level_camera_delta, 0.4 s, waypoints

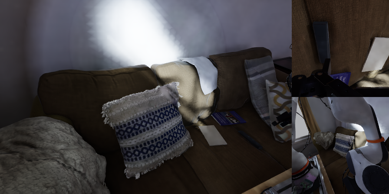R 801 615 683, -35 93 12, -91 -30 -29, 87. Camera 994, 4 56 83, 100 -7 0

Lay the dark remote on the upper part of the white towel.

R549614525511497494500
